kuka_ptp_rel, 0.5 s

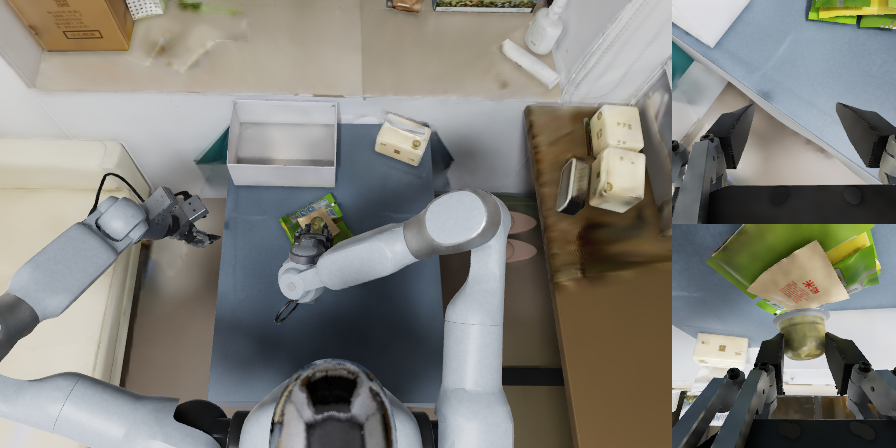R joints 46 88 -96 108 -24 -31 -67, 491 35 133, 67 -7 -74, 9 100 -1, 32. L joints -71 -25 127 -100 -73 21 30, 484 301 133, 29 -41 -86, -81 -59 1, 70. Camera 38 8 1307, 36 -2 -93, 1 -100 2

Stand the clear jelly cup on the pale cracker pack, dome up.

R: PTP_REL {A1 -7.55, A2 0.13, A3 -4.33, A4 -2.10, A5 -15.15, A6 -3.76, A7 -1.50}
R: GRIP(21.9)
L: GRIP(70.5)
